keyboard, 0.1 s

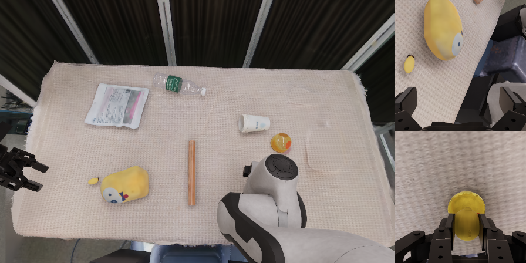R 165 797 29, -5 97 -23, 97 0 -22, 24. L -433 653 108, 66 69 -30, 37 -64 -67, 85. Camera 855, 1 93 36, 100 -1 0

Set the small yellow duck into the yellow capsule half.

R> f3 x23
